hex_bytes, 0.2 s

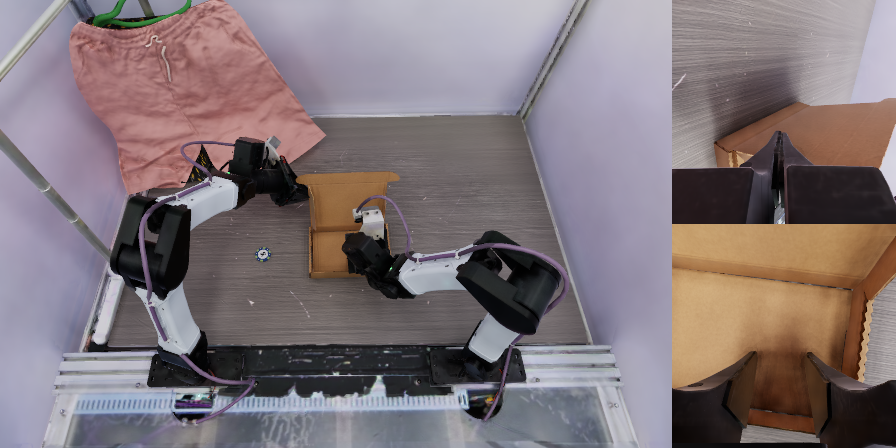R 57 923 443, -15 62 77, 98 1 18, 44. L -76 837 565, 68 59 43, 63 -78 7, 0. Camera 944, -1 87 50, 100 1 0

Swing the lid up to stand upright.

80880A7F97E98148068177AD8267C3800800800FFF
